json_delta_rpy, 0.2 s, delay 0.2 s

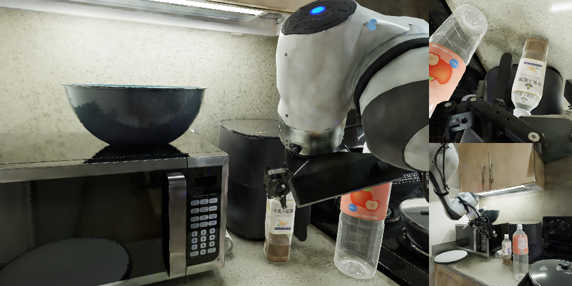R 527 98 215, 40 -45 -80, 37 88 -31, 88. Camera 161 471 415, 88 -42 -20, -43 -90 3

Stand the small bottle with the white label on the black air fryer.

{"arm": {"position": {"x": 2.9, "y": 4.8, "z": -12.5}, "rotation": {"roll": -0.3, "pitch": -7.8, "yaw": 0.1}}}
